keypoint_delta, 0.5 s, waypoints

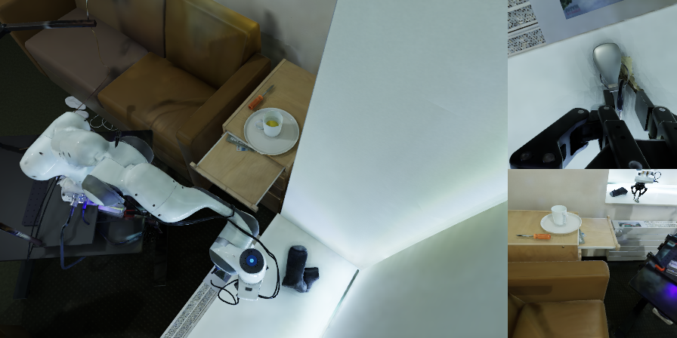R -18 1264 184, -2 100 0, 82 1 57, 28. Camera 1354, -1 89 46, 100 1 0

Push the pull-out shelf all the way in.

R464444542527500512478499485
